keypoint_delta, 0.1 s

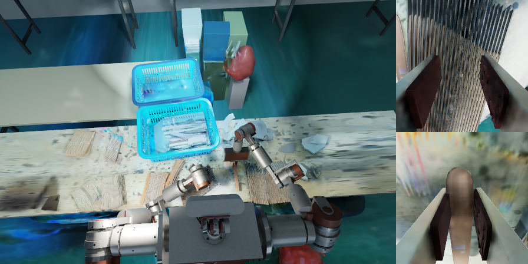R 215 1365 549, 1 98 -21, 100 0 6, 17. L 11 1308 428, 12 98 13, 74 0 -67, 31. Camera 1402, -1 86 51, 100 2 0

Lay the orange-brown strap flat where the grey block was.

R498507505518501503484501501 L500500500497500503503500497
